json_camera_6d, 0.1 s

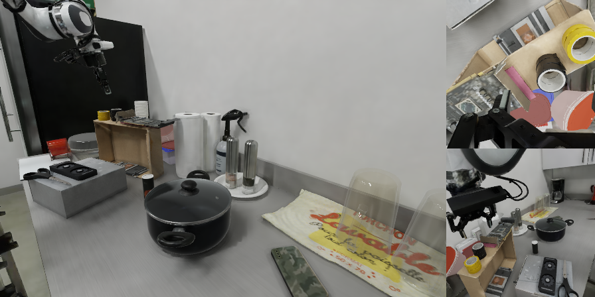R -499 -238 955, 16 90 40, -53 -27 80, 84. Camera 441, 3 -95 -30
{"arm": {"position": [-0.499, -0.238, 0.955], "rotation": [-0.832, 0.341, -0.437, -0.531, -0.265, 0.805], "gripper": 0.084}}

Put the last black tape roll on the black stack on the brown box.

{"arm": {"position": [-0.498, -0.238, 0.953], "rotation": [-0.838, 0.332, -0.433, -0.524, -0.269, 0.808], "gripper": 0.084}}
